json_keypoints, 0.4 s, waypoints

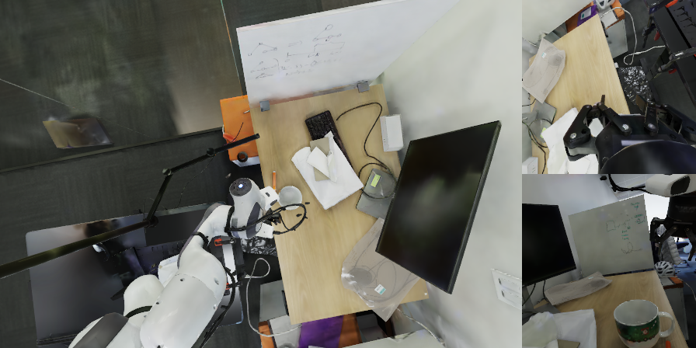R 395 181 211, 18 -50 -85, -91 24 -33, 73. Camera 401 348 1142, 0 4 -100, 99 -17 -1
{"arm": {"points": [373.8, 241.1, 312.1, 437.4, 169.9, 225.9, 352.3, 191.9, 195.2]}}

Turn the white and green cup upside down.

{"arm": {"points": [332.7, 283.9, 237.3, 426.7, 242.9, 163.1, 357.8, 211.6, 136.6]}}
